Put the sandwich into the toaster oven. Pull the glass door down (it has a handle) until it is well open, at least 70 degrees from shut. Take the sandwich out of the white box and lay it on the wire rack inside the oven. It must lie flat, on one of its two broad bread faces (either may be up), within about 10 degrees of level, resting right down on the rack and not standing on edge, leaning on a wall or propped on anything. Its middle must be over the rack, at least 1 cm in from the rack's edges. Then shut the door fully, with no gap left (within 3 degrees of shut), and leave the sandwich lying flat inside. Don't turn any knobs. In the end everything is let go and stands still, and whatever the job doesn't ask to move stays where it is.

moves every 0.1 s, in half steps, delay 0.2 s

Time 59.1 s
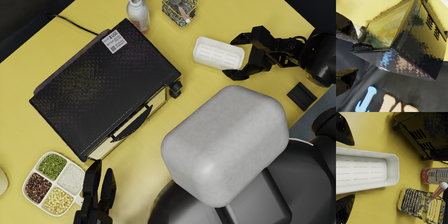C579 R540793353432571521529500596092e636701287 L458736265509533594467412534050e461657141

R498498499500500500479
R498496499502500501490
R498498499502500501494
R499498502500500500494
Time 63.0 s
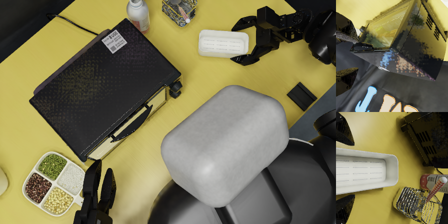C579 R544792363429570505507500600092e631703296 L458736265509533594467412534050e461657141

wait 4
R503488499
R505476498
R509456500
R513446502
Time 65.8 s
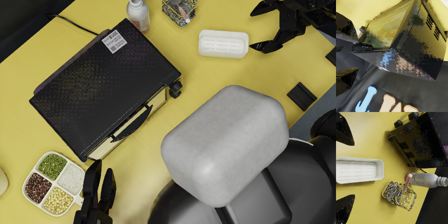C579 R553763362429570505507500600092e643674299 L458736265509533594467412534050e461657141

hold
hold
hold
hold
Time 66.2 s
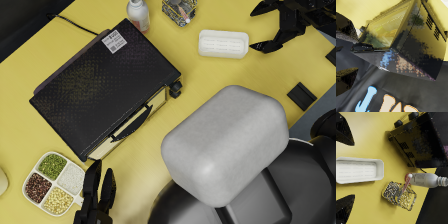C579 R553763362429570505507500600092e643674299 L458736265509533594467412534050e461657141

done
